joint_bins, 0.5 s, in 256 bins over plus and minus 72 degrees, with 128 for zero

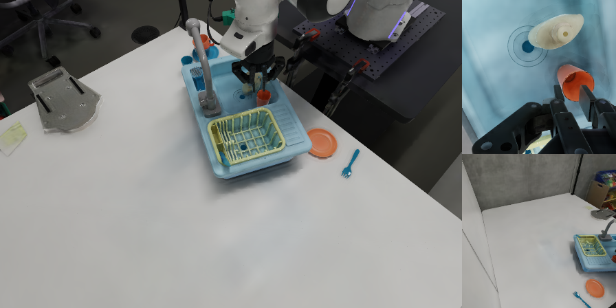R joints -17 20 5 -143 1 157 -61, 426 -72 126, -9 8 -99, -75 65 12, 24. Camera 818 228 657, -32 -33 -89, -73 68 1

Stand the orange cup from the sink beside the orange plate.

128 128 128 128 128 128 128 69
